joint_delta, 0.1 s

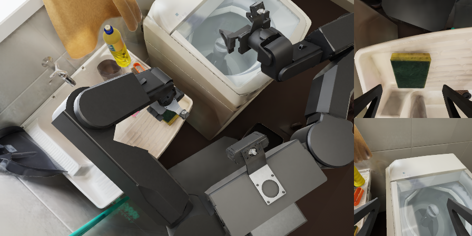R joints -89 51 81 -138 -36 -81 81, 538 -213 536, 93 3 -37, 5 -100 4, 99. L joints -63 -168 47 102 24 -51 8, 471 74 304, -13 -5 -99, -31 95 0, 88. Torso joints 100. Base. Camera 237 171 1127, 22 -13 -97, -50 -86 0

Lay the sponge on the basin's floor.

L500500500500500500500501 B509502496
